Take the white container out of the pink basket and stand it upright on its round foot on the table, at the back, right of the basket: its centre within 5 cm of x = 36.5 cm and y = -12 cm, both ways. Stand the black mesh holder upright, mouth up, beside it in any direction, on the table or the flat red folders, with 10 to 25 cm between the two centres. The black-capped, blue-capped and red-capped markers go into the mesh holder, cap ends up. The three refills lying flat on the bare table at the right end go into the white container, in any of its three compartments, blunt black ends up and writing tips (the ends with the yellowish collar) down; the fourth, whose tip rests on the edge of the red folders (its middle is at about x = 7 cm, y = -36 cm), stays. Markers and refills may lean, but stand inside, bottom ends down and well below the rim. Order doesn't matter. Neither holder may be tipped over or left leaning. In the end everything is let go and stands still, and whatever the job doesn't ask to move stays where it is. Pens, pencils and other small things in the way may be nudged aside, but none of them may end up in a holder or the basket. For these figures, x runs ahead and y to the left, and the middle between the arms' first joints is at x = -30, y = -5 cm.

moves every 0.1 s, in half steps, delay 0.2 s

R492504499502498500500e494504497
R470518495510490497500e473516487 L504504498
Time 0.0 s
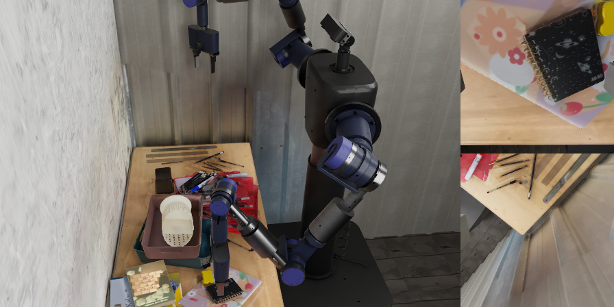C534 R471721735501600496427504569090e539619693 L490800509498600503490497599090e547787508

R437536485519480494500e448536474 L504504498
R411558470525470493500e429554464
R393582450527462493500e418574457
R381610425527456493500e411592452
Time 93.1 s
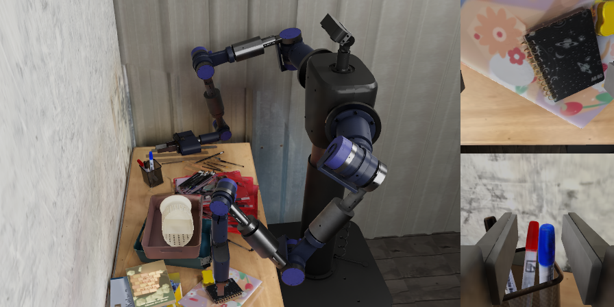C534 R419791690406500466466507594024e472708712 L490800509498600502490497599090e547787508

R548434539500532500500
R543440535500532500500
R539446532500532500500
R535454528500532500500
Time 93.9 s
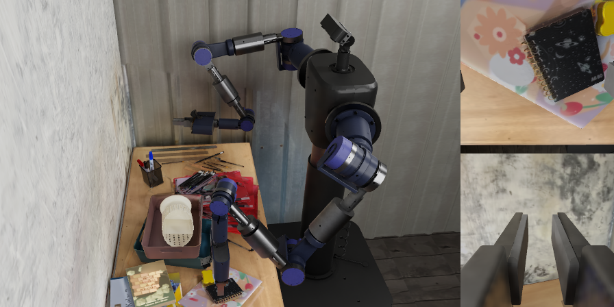C534 R437766704401500511511508599015e470695714 L490800509498600502490497599090e547787508

R504498500
hold
hold
hold
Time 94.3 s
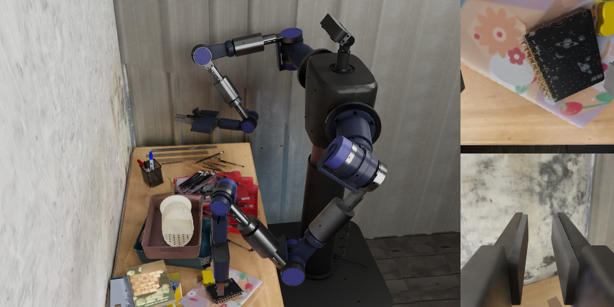C534 R439764706403500523523508597015e470696715 L490800509498600502490497599090e547786508

L492498503500504502500e496498498
L469492509501516508500e491492487
L440484518500530516500e483486474
L416476531502544522500e476478461
L403468546503556526500e471470453
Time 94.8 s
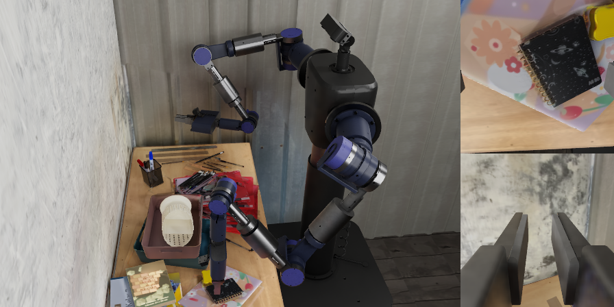C534 R439764706403500523523508597015e470696715 L486799511494600503499497600090e546785506

L397464559503564530500e470464444
L400460574503568532500e469456436
L408460587503572530500e469450432
L422464592505574529500e469444432
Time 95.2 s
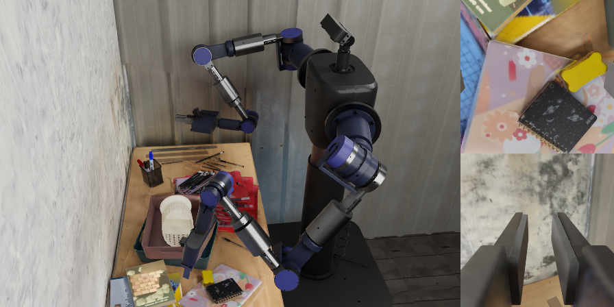C534 R439764706403500523523508597015e470696715 L466793522477597512542499591090e540779496

L438468594507570527500e475442431
L454472592509564525500e479438431
L469478583510558523500e485438434
L478482570510550521500e488440438
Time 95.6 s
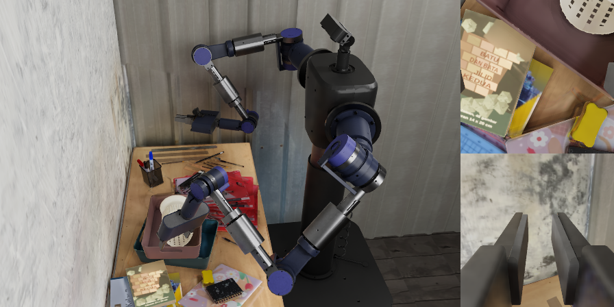C534 R439764706403500523523508597015e470696715 L451785543468589532582509556090e535767482

L484484557512542517500e494442445
L486486541512534515500e497448451
L487488529513524513500e500454458
L490490519511518511500e502462466
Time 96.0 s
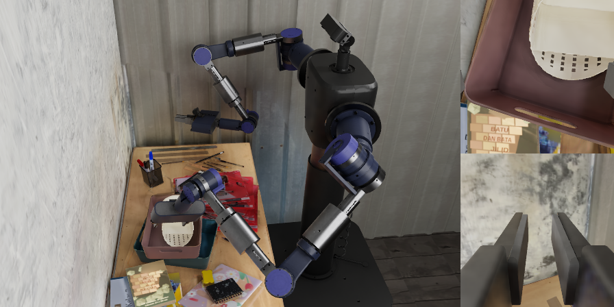C534 R439764706403500523523508597015e470696715 L447782557470581550595519525090e532755470

L493494511507512507500e501472476
L493496505504506504500e499484488
Le500494496
hold
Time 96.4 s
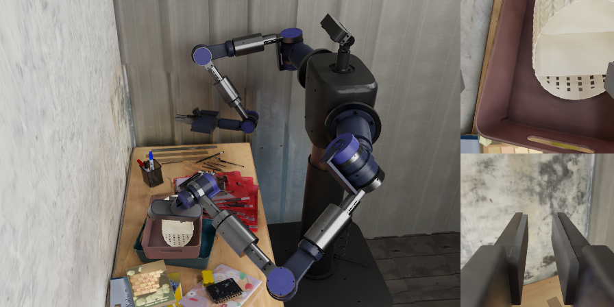C534 R439764706403500523523508597015e470696715 L445780561471575559596525515090e532748464

hold
hold
hold
L498510504500500500460
L495522508500500500460
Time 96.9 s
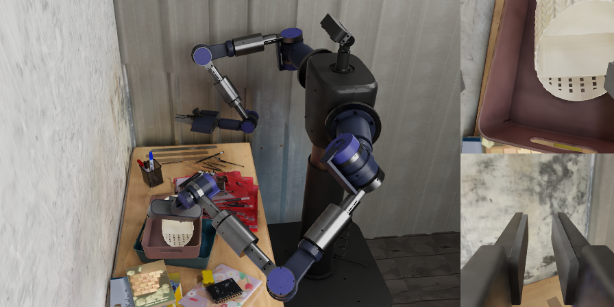C534 R439764706403500523523508597015e470696715 L444780561471575559596525514090e532748464

L493526511500498500460
L493526511500498500473
L493526511500500500486
L493520507500500498495
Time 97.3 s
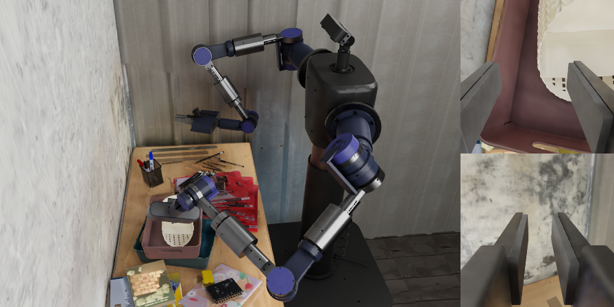C534 R439764706403500523523508597015e470696715 L443783562470575559595526515037e532749465

L493518511
L492518515
L494522517
L492522517
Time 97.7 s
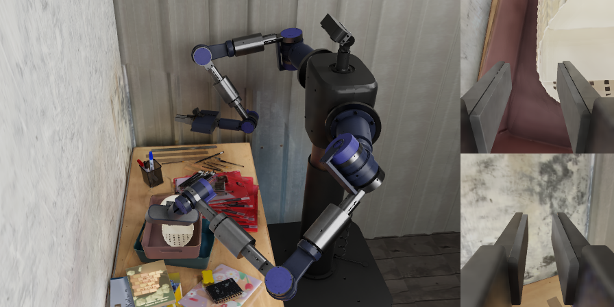C534 R439764706403500523523508597015e470696715 L441788565471575559596525515029e531751467

L492522517
L492522517
L492522517
L492522517
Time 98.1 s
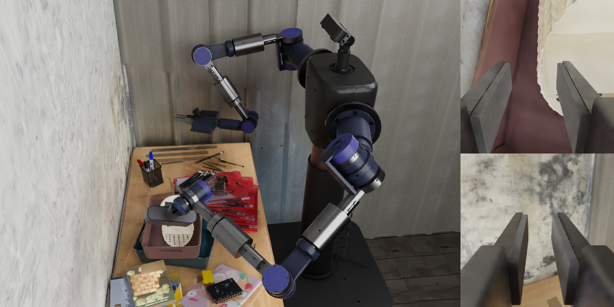C534 R439764706403500523523508597015e470696715 L439792568471575559596525515028e530752470

L493518513
L495514510
L497508508
L497506506
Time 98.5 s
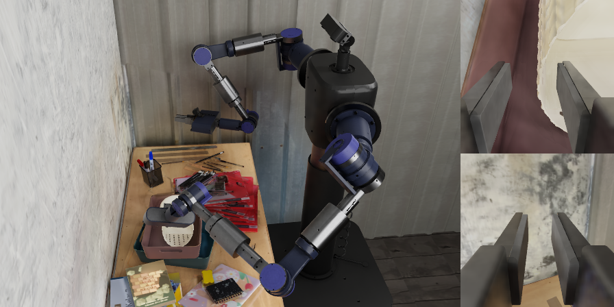C534 R439764706403500523523508597015e470696715 L438796571471575559596525515028e529754473

L498504502500500500472
L500502500500500500472
L500500500500500500490
hold
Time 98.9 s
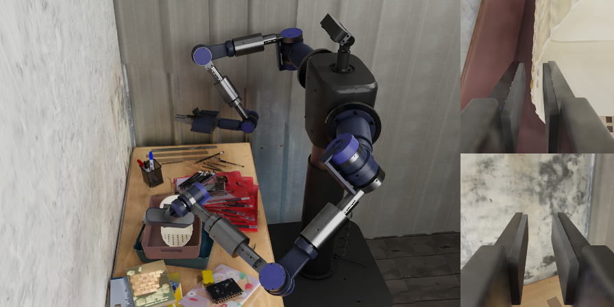C534 R439764706403500523523508597015e470696715 L437797572471575559596525515008e529755474

hold
hold
L500458500
L500414500
L498394502
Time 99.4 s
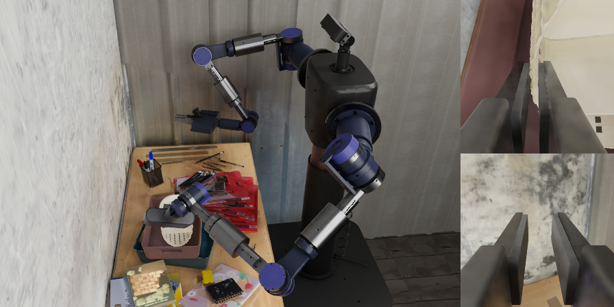C534 R439764706403500523523508597015e470696715 L438797572471576559596525515005e528754473

L498394500
L491404531487502513496
L483412563476502522496
L484414577471504525496
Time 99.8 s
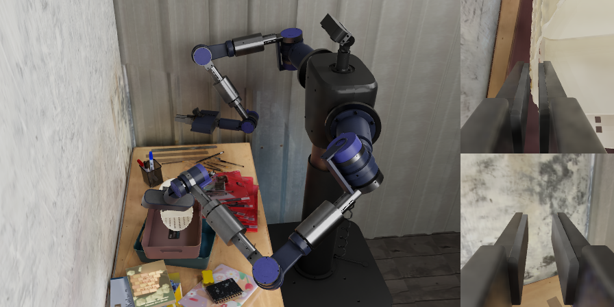C534 R439764706403500523523508597015e470696715 L437777573470576557595526515005e522747475

L482416573471504525496
L484418571471502525496
L485420569471502525496
L485422567471504525496
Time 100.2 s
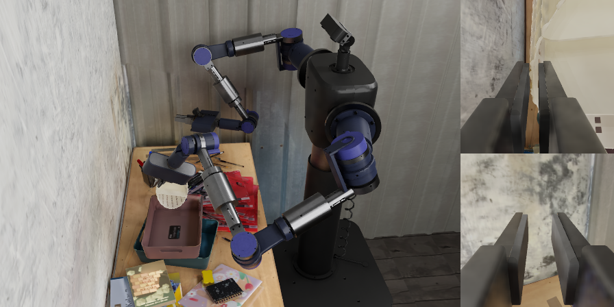C534 R439764706403500523523508597015e470696715 L434760587458580542590544506005e507736488

L485424565473504525496
L487428563473502525496
L487430561471502525496
L492456535482502514496
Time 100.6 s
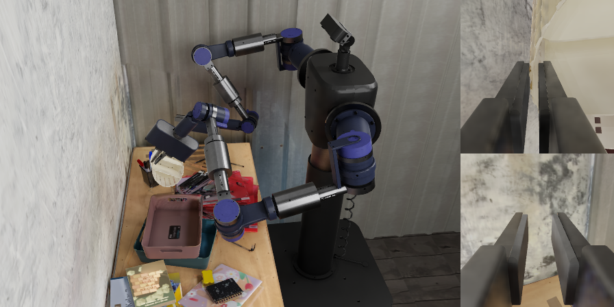C534 R439764706403500523523508597015e470696715 L431745600444579526580559494005e496723505

L499484512496500504496
hold
hold
hold
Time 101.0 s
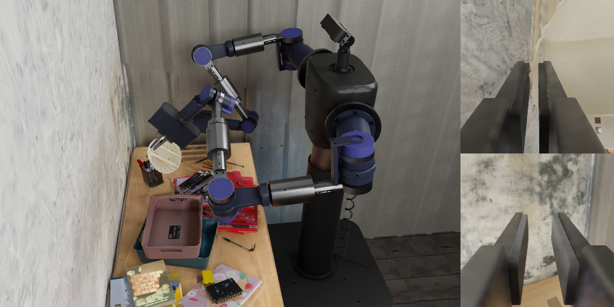C534 R439764706403500523523508597015e470696715 L430738607438576519575565486005e493715515

L497506506498504502496e500500502
L497526526490512503496e499498514
L495554550479520504496e496494534
L492578572471530507496e495492550
L489596585465538510496e495490562
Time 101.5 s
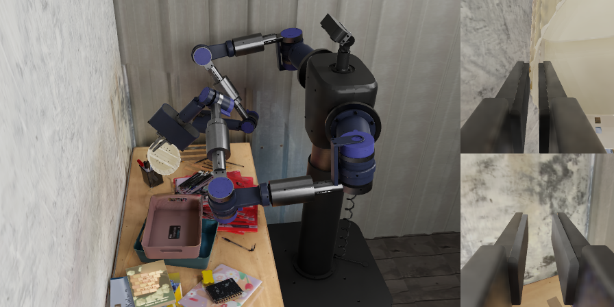C534 R439764706403500523523508597015e470696715 L429742610438576518573565479005e492714518

L486612589456542513496e498488574
L487620587452548515496e501486583
L484620579450552519496e505488585
L479616568448552521496e509490585
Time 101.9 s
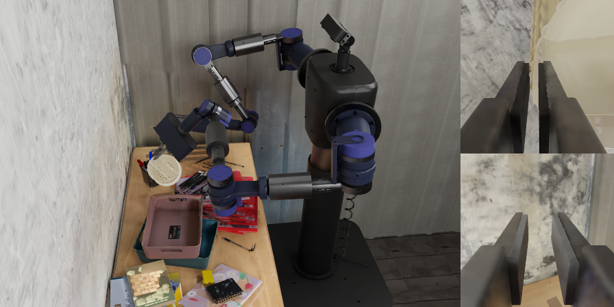C534 R439764706403500523523508597015e470696715 L427764627436576514556558441005e492713531

L476606558445552522496e513490588
L471590549447550523496e515492582
L468574539451548523496e518494574
L468556533457542522496e517496562
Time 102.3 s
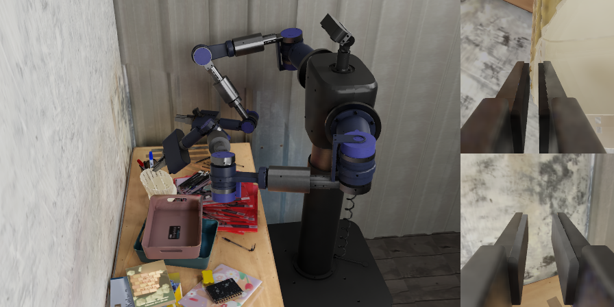C534 R439764706403500523523508597015e470696715 L422788640430571511519533408005e494711548

L471538523464534518496e517498552
L480524518472526513496e512498537
L487512511483516508496e508498521
L495504506494506503496e503500508
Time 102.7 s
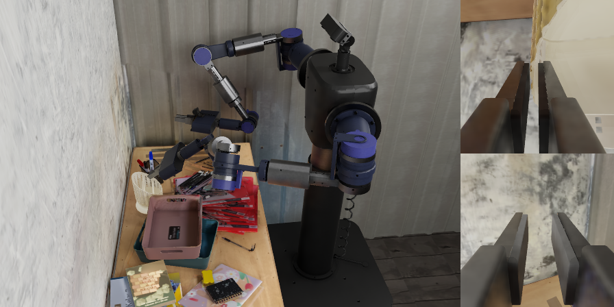C534 R439764706403500523523508597015e470696715 L415799646424564512488505401005e497710560

hold
hold
hold
hold
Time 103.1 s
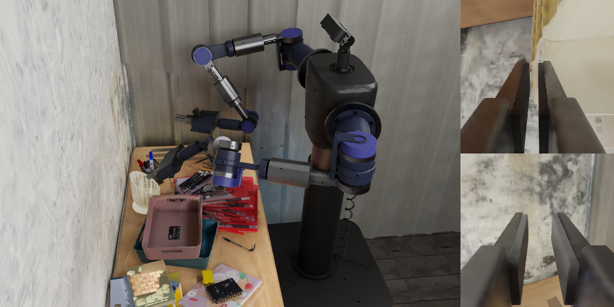C534 R439764706403500523523508597015e470696715 L414800647423563513484500401005e498710563

L500512500
L500524500
L500526502
L502522500
L502520500
L500518500
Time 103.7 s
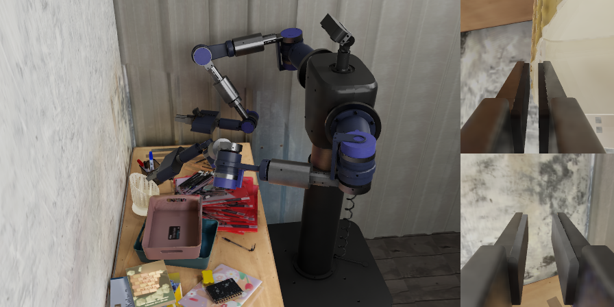C534 R439764706403500523523508597015e470696715 L414803647423562513484500401005e499712564

L500514500
L500510500e501518494
L500508500e501518494
L502508498502500500523
